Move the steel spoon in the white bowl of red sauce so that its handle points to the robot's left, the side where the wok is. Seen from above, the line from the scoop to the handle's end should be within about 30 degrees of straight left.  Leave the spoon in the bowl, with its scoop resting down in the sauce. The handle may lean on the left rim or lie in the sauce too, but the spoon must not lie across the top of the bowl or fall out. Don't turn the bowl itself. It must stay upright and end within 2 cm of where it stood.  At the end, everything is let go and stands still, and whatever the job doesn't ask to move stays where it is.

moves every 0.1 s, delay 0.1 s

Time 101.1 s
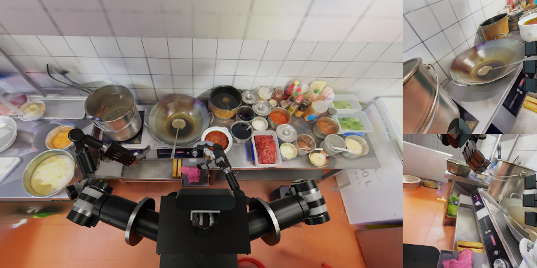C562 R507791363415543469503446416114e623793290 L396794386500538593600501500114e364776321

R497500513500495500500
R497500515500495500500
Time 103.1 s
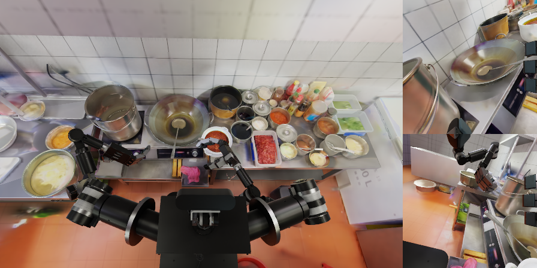C562 R515766353420543459514446417114e631791290 L396794386500538593600501500114e364776321

hold
hold
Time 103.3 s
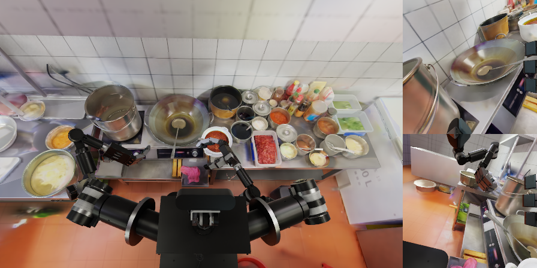C562 R515766353420543459514446417114e631791290 L396794386500538593600501500114e364776321

hold
hold
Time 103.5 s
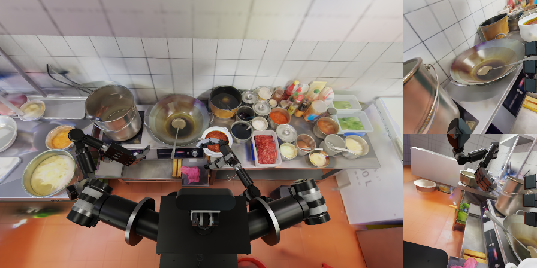C562 R515766353420543459514446417114e631791290 L396794386500538593600501500114e364776321

hold
hold
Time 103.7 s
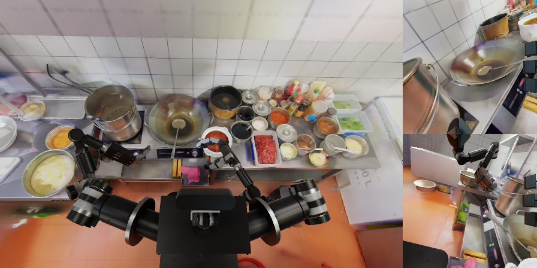C562 R515766353420543459514446417114e631791290 L396794386500538593600501500114e364776321

hold
hold
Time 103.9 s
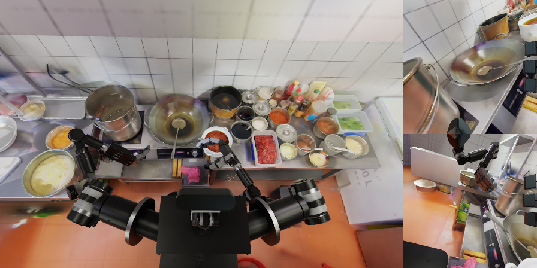C562 R515766353420543459514446417114e631791290 L396794386500538593600501500114e364776321

hold
hold
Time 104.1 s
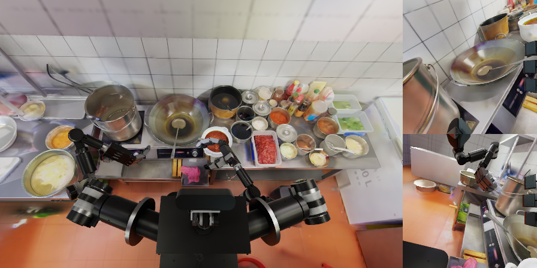C562 R515766353420543459514446417114e631791290 L396794386500538593600501500114e364776321

done
